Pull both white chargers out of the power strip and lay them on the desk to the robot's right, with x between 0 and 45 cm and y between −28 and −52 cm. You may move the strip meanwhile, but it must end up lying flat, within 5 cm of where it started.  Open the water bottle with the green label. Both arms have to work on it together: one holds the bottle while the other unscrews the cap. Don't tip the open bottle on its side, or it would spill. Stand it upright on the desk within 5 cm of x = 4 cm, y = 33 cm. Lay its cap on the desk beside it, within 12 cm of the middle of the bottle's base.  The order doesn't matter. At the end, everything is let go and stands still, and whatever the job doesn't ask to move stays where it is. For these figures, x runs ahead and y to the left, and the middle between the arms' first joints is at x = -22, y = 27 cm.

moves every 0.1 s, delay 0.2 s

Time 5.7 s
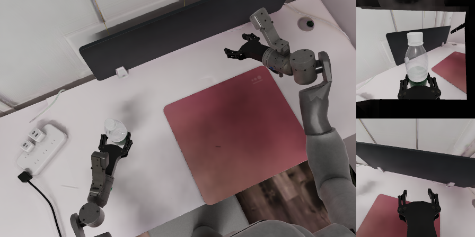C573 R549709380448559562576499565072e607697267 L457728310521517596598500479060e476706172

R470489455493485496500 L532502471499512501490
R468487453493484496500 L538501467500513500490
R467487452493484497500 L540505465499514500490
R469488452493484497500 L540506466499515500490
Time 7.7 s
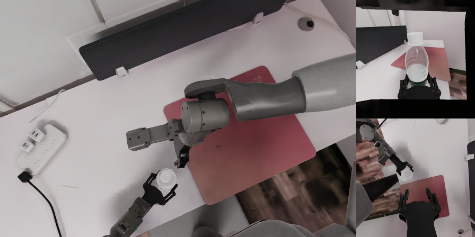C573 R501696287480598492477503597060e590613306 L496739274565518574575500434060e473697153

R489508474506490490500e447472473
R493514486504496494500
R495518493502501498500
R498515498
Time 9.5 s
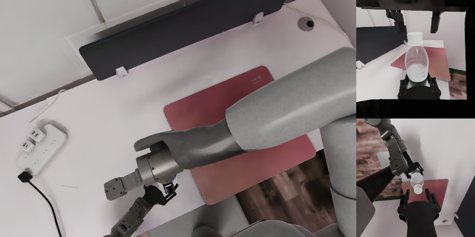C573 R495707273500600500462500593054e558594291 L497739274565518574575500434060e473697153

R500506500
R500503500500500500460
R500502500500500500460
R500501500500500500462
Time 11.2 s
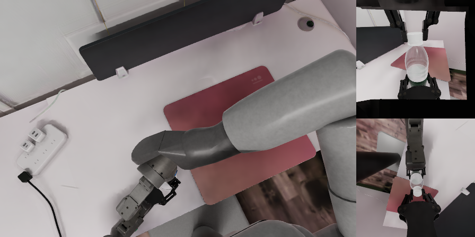C573 R495710274500600500422500562029e556594290 L497739274565517574575500434060e473697153

R501500500500476500490
R501500500500475500490
R501500500500476500490e504509508
R501500500500476500490e506513512
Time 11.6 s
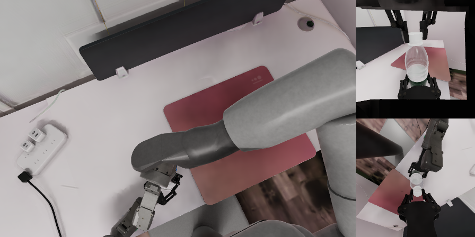C573 R495710274500600500404500530029e557595292 L497739274565517574575500434060e473697153

R500500499499477500490
R500499499500476500490
R500499500500476500490e503509507
R501500500500476500490e505513510
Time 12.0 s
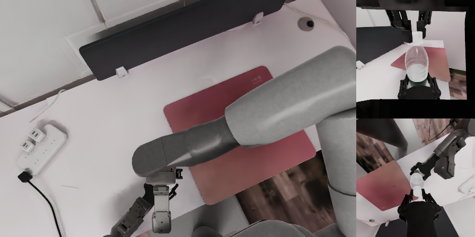C573 R496710274500600500400500493029e558598294 L497739274565518574575500434060e473697153

R500501499499477500490
R500501500500476500490
R500501500500476500490
R500502500500476500490e503514509
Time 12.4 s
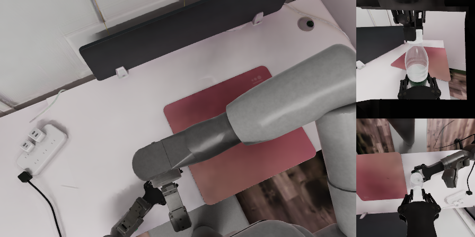C573 R496709274500600500409500458029e560600296 L497739274565518574575500434060e473697153

R501502500500476500490e504517511
R501502499499476500490
R501501499500476500490
R500501499500476500490
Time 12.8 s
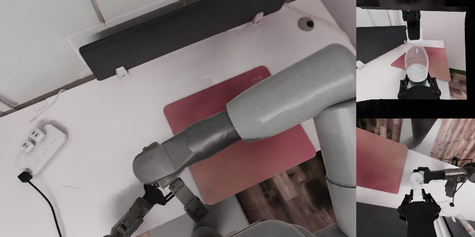C573 R496709274500600500431500427029e561604298 L497739274565518574575500434060e473697153

R500501499500476499490e503517509
R500501499499477499490e504521511
R500501498498477500490
R499500498499477500490
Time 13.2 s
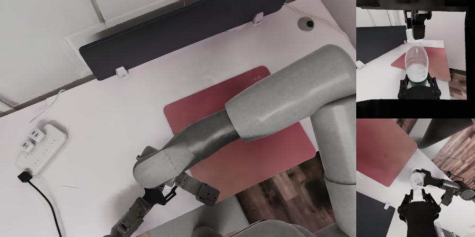C573 R496709274500600501462501407029e561607300 L497739274565518574575500434060e473697153

R499497498499483500490
R499494498499488500490
R498487499499494501490
R498482499
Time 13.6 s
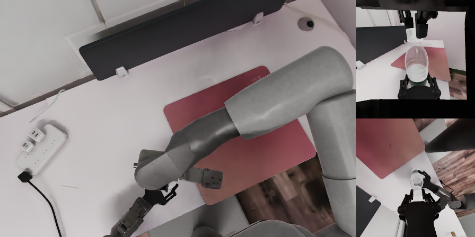C573 R496708274501600500491500400029e562612302 L497739274565517574575500434060e473697153

R498483499
R499487501
R499493501
R499497500
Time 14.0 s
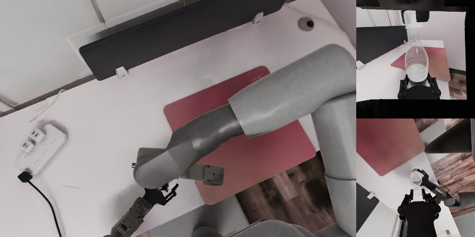C573 R495703274500600499494499400029e563609302 L497739274565517574575500434060e473697153

hold
hold
R499499505501496500490
R499499509501492500490
R498500518499484500490
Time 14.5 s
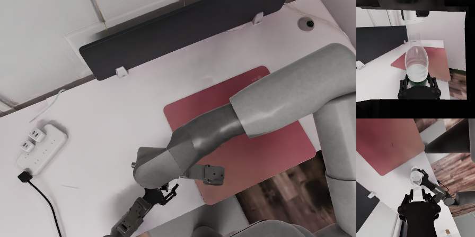C573 R495702274500600500496500400029e564609302 L497739274565517574575500434060e473697153

R498501525499477500490
R501501533500473500490 L500500500500500500514
R503500539501467499490e504479492 L500500500500500500513
R505501544501462498490 L500500500500500500511
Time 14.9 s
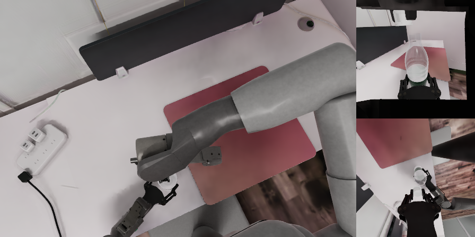C573 R494702280498600499518500402029e564608302 L497739274565517574575500434060e473697153

R508501549502458497490e499471485
R512513547502460495490e495481489 L496500496
R517525543503465493490e492496495 L493499492
R515546526502481494490 L485499483
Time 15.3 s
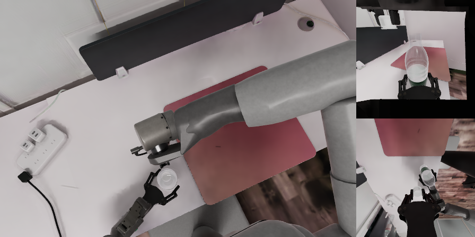C573 R490703290494600498550501413029e565604300 L497739274565517574575500434071e473696152

R506560505500496498490 L479498477
R502566496 L471497476498496501500
R502567496 L466495479498492502500
R502567496e490554508 L458491487496483502500
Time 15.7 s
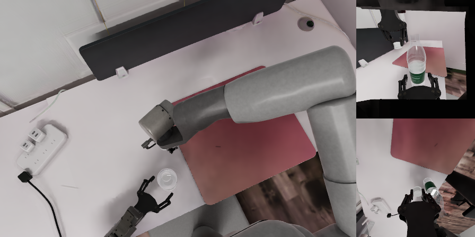C573 R494722299499600501569501428029e560611301 L490737267565517574575500434071e472693148

R502566495e493558505 L451489495495477503500
R502557494 L448491505493474501500
R501547494 L445495514491473500500
R501532498 L445498523490474499495
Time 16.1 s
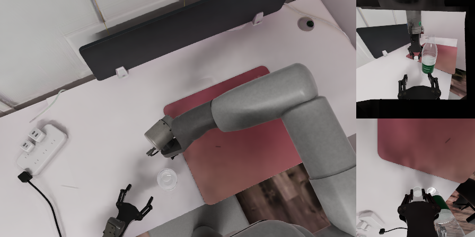C573 R494750298499600500569500428029e556631303 L469734265538525589592498461071e477687141

R501521499 L444499529490475498495
R500511500e502515500 L443498533491474497492
R500507500e504512500 L443497534491474497495
R500504498499501500516 L445497534491475498494
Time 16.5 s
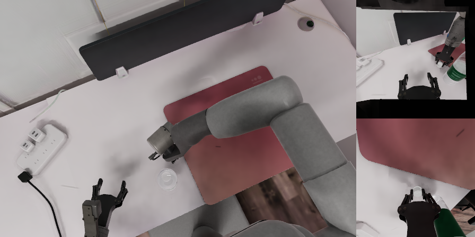C573 R494759298500600500569500428029e554639302 L449735274508538592600492495067e482691145

R500501500500501500516 L446496536492475498500
R500500500500500500513 L446497536492474497494
L446498536491475497495
R499497500 L446497537491475497493e489516583
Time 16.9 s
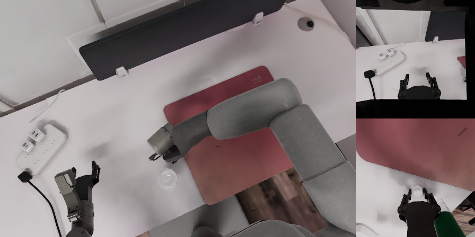C573 R495761298500600500569500428041e555642302 L425736286475553581594491534060e483703165

R500494500 L446497538491475496495e486506587
R500485502 L450497537492476496494
R500478503 L451497535493477497500
R498471508 L465499527495483497500
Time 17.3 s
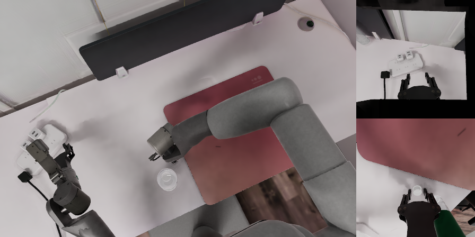C573 R495759298500600500569500428043e555640303 L402737298450565557574496568052e480708197

R498467512 L479499519497489497500e482486536
R498466516 L490500509498495498500e483494511
R498468516 L495499503
R499477511
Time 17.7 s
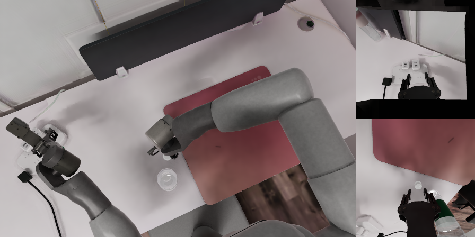C573 R495748301500600499569499428043e557633304 L389737307442571541557499582050e476703220

R499484507
R499492503 Le492501494
R499497502 Le492501494
L499500498
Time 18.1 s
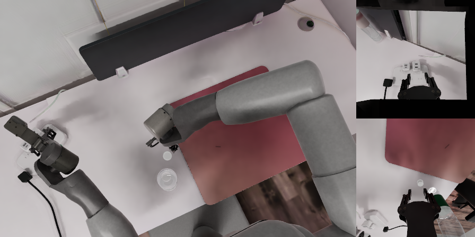C573 R495740305500600500569500428043e559627304 L389736308442571540557499582050e474703220

hold
hold
hold
hold
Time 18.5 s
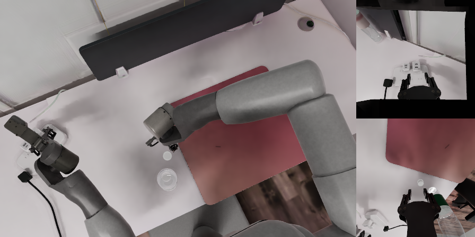C573 R494740305500600500569500428043e559627304 L388736308442571540557500582050e472703219

hold
hold
hold
L497505502
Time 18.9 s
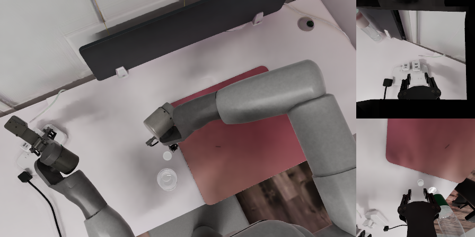C573 R494740305500600500569500428043e559627304 L389737308442571540557500582050e472703219

L494509503
L490517507
L486523510e477496498
L485524509e476495498
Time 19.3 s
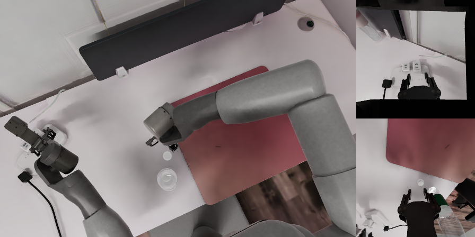C573 R494740305500600500569500428043e559627304 L386740309442571540557500582050e469703219

L484520506
L490515509
L491512507
L493508505
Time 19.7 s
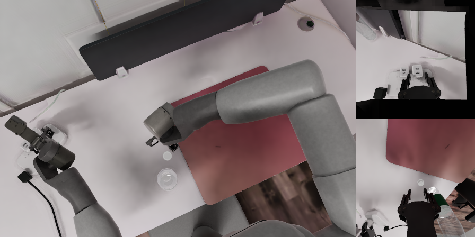C573 R494740305500600500569500428043e559627304 L381748312442571540557500582049e463701219

L495505503
L498501502500501501460
L499499501500501501460e496500497
L500499501500500500463
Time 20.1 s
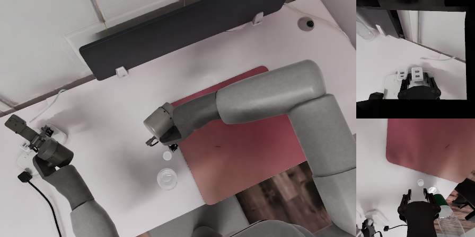C573 R494740305500600500569500428043e559627304 L379752313442571540557500582043e460699221

L500500501500500500465
L500500501501500500465
L500499501501500500465
L500497501
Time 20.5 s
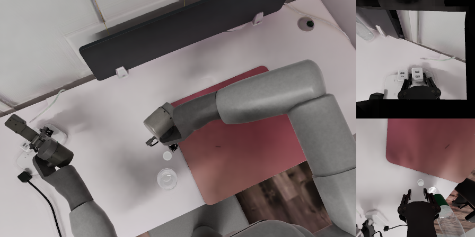C573 R494740305500600500569500428043e559627304 L379752313442571540557500582035e460699220

L500496501
L499491501
L499487501
L498487501
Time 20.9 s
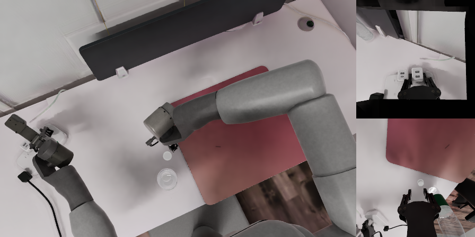C573 R494740305500600500569500428043e559627304 L379751313442571540557500582035e460699220

L499490501
L499493501
L499496501
L499497501
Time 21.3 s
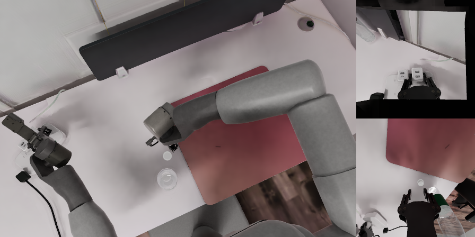C573 R494740305500600500569500428043e559627304 L379748313442571540557500582035e460699220

L499497501
L499497501
L499497501
L500498501
L500498501
Le496499498
Le495499498
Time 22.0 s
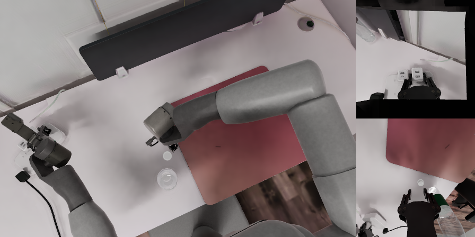C573 R494740305500600500569500428043e559627304 L379747313442571540557500582035e460699220

L498499500
hold
hold
hold
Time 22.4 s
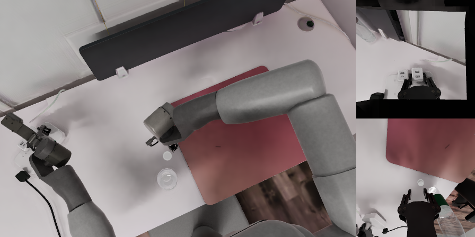C573 R494740305500600500569500428043e559627304 L379747314442571541557500582035e459699220

hold
hold
hold
hold
L504500501
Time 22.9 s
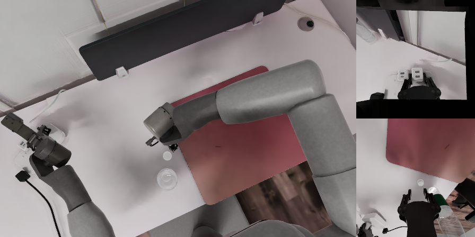C573 R494740305500600500569500428043e559627304 L379747314442571541557500582035e459699220

L508499502
L519499505
L526499506
L536500508499505500490
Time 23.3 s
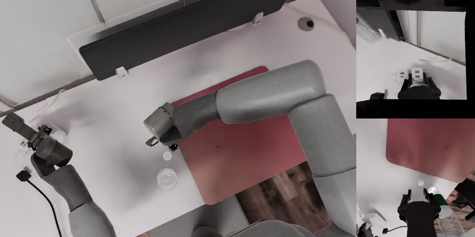C573 R494740305500600500569500428043e559627304 L381746314442570540557500582035e460700220

L541500509499508500490
L548501510500513500490e506509481
L553501511500517500490e501508477
L553502510499519501490
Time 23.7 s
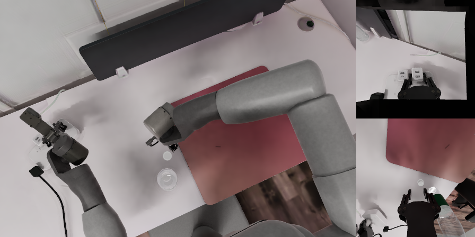C573 R494740305500600500569500428043e559627304 L395746318445571545563500578035e465702217

L555502512500519500490
R502497503500506500500 L555502512500519500490
R503494507500511500500 L555501511499519500490
R506487514500522500500 L554501511499519500490
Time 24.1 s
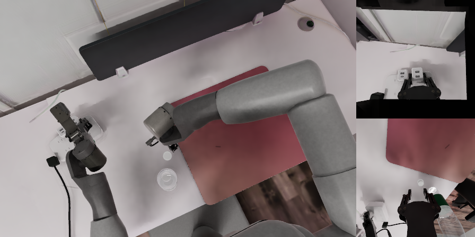C573 R495739305500600500568500427043e560627305 L417746323459570558581500558035e465705210

R510482520500532500500 L554501511500519500490
R511480525500536501500 L554501511500519500490
R511479524500537501500 L555501511499519500490
R511483522499538500500e518508505 L554500512500519501490
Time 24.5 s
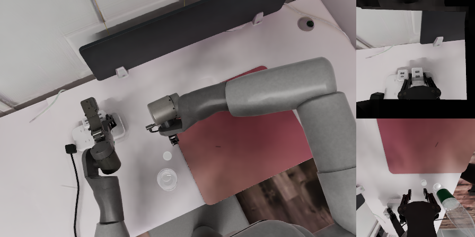C573 R498733312500600500537500407043e566628307 L439747328476571567594500534035e463705206

R510487519499538500500e507494501 L553498513501519501490e487494507
R511491522500539498500 L547500511500516500490
R514493524500543497500 L540503510500514500490
R515495523498547496500e491475496 L524507506500508500490
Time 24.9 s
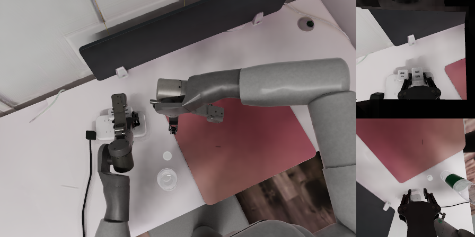C573 R502727319499600498487498401043e572629308 L461747332494571570600500508035e460704207

R516496525498550495500e488471494 L513506506501504500490
R517495529500552494500e490476495 L504506504
R518494530500553494500e497486497 L504504503
R518495527499550495500 L503501502501500499514
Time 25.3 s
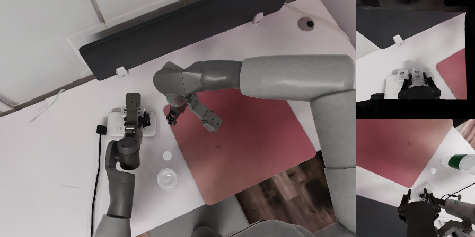C573 R505726324500600494439495421043e571625308 L469751333501572570600501498035e458703209

R515497523499545496500 L503500501501500499513
R510499517497538498500 L503500500500501499511
R505500511494535501500e512513504 L502503499
R503503508492535502507e515517505 L501499497
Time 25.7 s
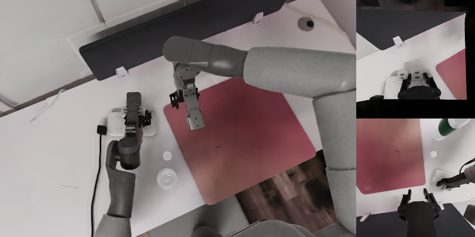C573 R509724333500600491403498477043e571622307 L469751334501570571600500498046e458703209

R499504504490535504507 L501496494
R498505504490534505509 L500488491
R500504505490534505505 L498483488500501500500
R499504504490534504507 L494486488502507499488e475492486
